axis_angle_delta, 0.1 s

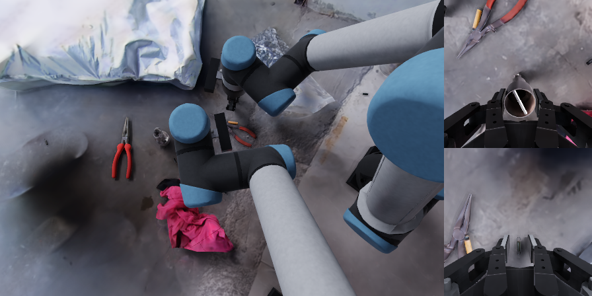R 493 -196 24, -1 0 -100, 43 -90 0, 26. L 465 1 84, 0 -1 -100, -76 65 -1, 37. Camera 334 71 860, 11 -14 -98, -79 -61 0

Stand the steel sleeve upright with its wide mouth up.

right position: 0.0 0.0 -0.3; rotation: 0.17 0.97 -0.14 0.1
left position: -0.1 0.1 -0.3; rotation: 0.96 0.25 0.08 0.2; gripper: 0.0
